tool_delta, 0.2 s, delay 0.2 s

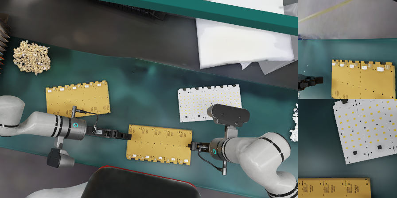R 148 812 -11, -22 97 2, 97 22 -12, 0. L -73 795 20, 80 59 -11, -59 81 4, 21. Camera 849, 0 99 17, 100 0 0

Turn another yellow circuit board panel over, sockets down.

R496490510500500499500 L510508495503497500501
